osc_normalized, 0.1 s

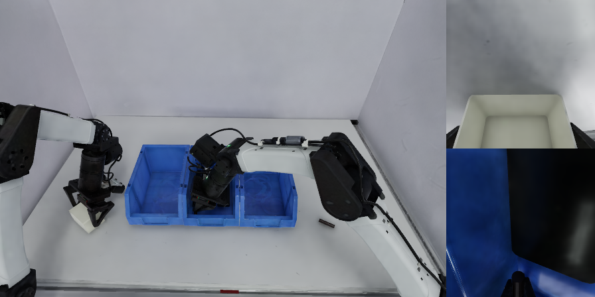R 298 74 34, -3 46 -89, 0 -89 -46, 9. L 276 384 31, -34 26 -90, -60 -80 -1, 93. Camera -179 -6 675, 76 1 -66, 2 -100 0

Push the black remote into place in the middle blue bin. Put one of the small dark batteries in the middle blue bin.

[0.000, 0.000, 0.000, 0.000, 0.000, 0.000, 1.00, -0.003, -0.001, 0.001, 0.000, 0.000, 0.000, -0.98]
